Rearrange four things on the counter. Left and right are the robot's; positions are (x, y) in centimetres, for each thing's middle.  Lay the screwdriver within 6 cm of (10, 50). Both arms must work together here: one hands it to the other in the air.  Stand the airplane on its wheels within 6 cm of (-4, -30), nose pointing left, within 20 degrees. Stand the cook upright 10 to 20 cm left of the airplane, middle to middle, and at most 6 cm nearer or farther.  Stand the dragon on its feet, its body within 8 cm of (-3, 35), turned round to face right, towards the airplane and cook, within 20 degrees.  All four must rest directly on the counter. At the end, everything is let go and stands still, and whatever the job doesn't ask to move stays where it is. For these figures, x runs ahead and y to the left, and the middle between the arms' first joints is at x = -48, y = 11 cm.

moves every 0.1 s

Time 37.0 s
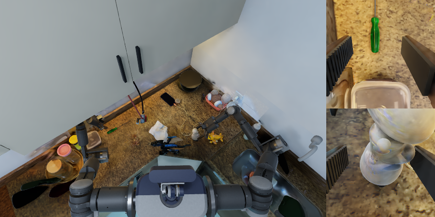C558 R563828392442580484473500596068e657769339 L393810404527594519556500417054e385787334

R506491502
R509482504500500499500
R511475506
R505470508500500497500
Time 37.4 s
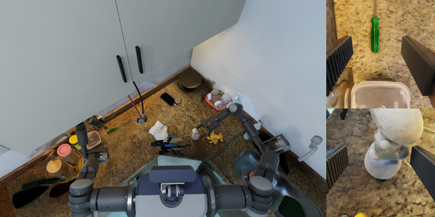C558 R566821393443581482472501596068e657766341 L393810404527594519556500417054e385787334

R500470507500501495500
R489470506500501495500
R481471504500501494500
R468472498499501492500
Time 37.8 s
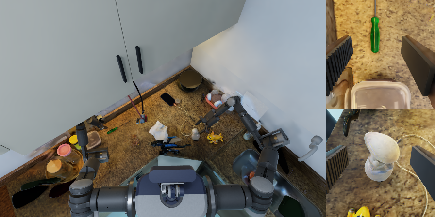C558 R562809394450585483476505597068e651759348 L393810404527594519556500417054e385787334

R458473494499501491500e461489528
R448476488500501491500e454492527
R441479482501501491500
R440483477501501491500
